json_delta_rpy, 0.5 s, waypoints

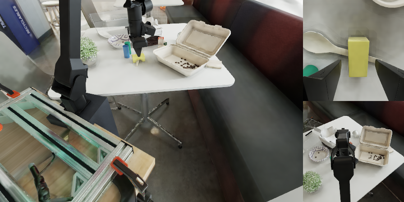R 365 -75 47, -1 0 -100, -85 -52 1, 48. Camera -251 -346 376, 67 23 -70, 30 -95 -2

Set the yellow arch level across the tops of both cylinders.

{"arm": {"position": {"x": 0.0, "y": 0.0, "z": -17.8}, "grip": 0.55}}
